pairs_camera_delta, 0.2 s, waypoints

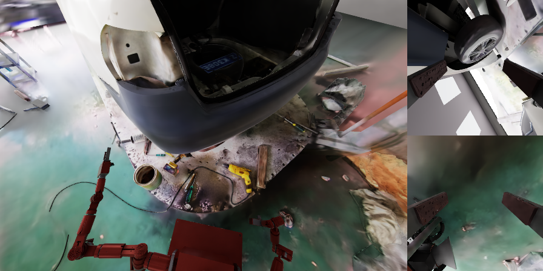R 453 765 1170, -1 52 85, 99 15 -7, 94. L -685 114 952, -11 -90 42, -66 38 65, 94. Base. Head 0 12. Camera 1093, -1 -55 -84

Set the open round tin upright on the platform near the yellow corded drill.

R: rotation rx=-0.1 ry=+0.0 rz=+0.0 | L: position x=+0 y=+0 z=+0 rotation rx=+0.1 ry=+0.0 rz=+0.1 | base forward=+10 left=-1 turn_left=-0.2
